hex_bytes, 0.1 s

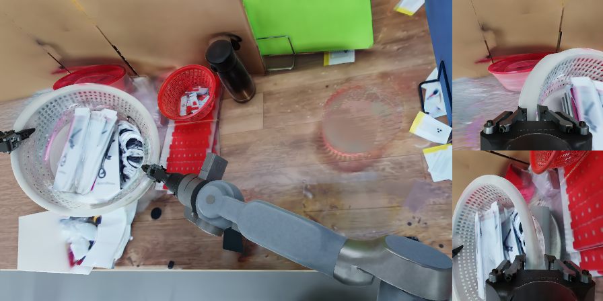R -511 755 364, -81 31 49, 31 95 -9, 31. L -788 609 460, 7 71 70, 97 12 -22, 17. Camera 859, -33 84 43, 93 37 0

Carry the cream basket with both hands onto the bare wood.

7EF7FF75B7C77FF7EBFFF7FA88C7AD8007F77FDFFF
